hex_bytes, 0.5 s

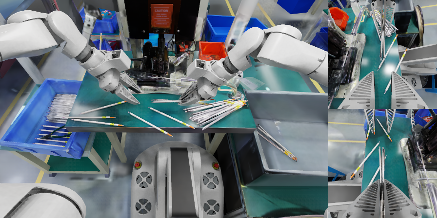R 73 575 456, -53 84 9, 4 -8 100, 8. L -108 544 459, 50 86 7, -2 9 -100, 45. Camera 660, 0 81 59, 100 0 0

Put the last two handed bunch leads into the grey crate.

5237E55EC7D980283DFFF8C589B93B74564F9AA71B
